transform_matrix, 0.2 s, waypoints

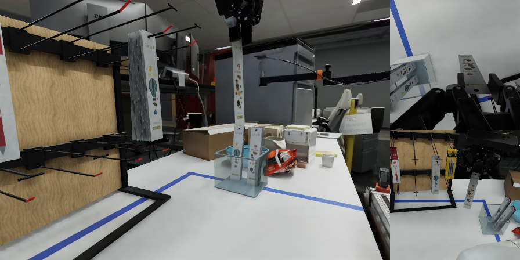R 333 7 393, -5 2 -100, 26 97 0, 33. Camera 191 398 267, 54 -83 -13, -84 -54 -2
matrix: -0.965 0.257 -0.053 0.333 0.256 0.966 0.018 0.007 0.056 0.003 -0.998 0.393; gripper: 0.033

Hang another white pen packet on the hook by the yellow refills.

matrix: -1.000 0.024 -0.017 0.337 0.024 1.000 0.001 0.050 0.017 0.000 -1.000 0.395; gripper: 0.001
